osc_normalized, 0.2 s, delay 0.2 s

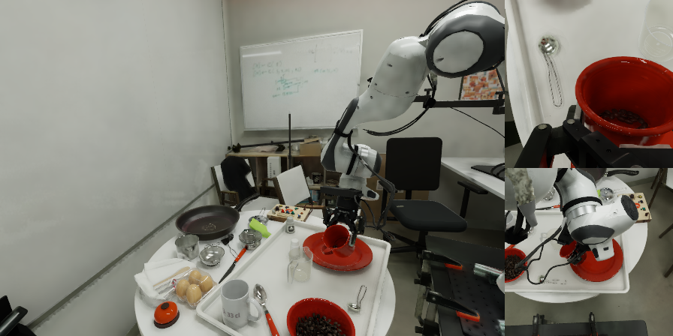R 453 -48 123, 8 50 -86, 94 -32 -10, 81. Camera 315 732 595, 50 -83 -26, -86 -51 -5

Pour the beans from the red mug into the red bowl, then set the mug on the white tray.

[-0.050, 0.205, 0.023, -0.187, 0.075, -0.060, 0.09]
